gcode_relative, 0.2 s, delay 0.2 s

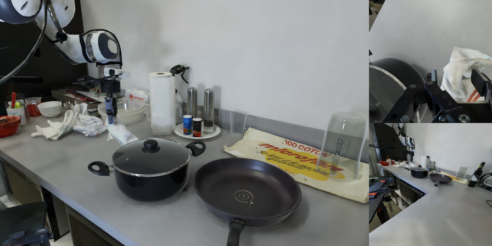R 435 438 148, -9 -33 -94, 27 90 -34, 56. Camera 329 -525 499, 36 86 -35, 92 -39 0

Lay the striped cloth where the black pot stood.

G91 G1 X2.2 Y7.2 Z31.8 A-0.2 B0.1 C0.0 S72.7
